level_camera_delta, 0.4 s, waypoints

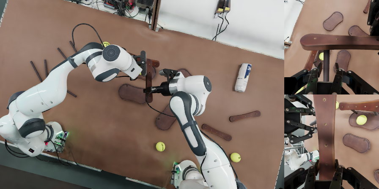R 40 1023 77, -69 72 -3, 72 70 5, 41. L -23 1047 195, 27 96 -2, 2 -2 -100, 37. Camera 1436, 1 100 6, 100 -1 0

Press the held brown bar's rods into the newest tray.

R506508499498501499460 L502494502501499499508
